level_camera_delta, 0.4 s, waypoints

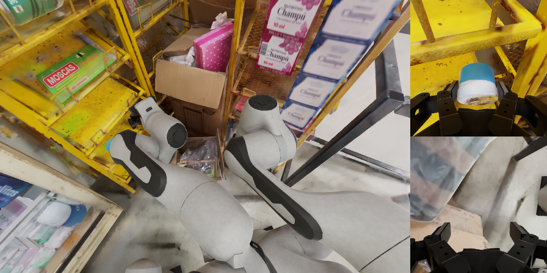R 145 639 299, 1 100 0, 36 -1 -93, 85. L -278 559 476, -61 45 65, 73 0 68, 55. Camera 952, 0 84 54, 100 0 0

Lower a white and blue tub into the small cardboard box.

R500500500500500500501 L507485493500500501460
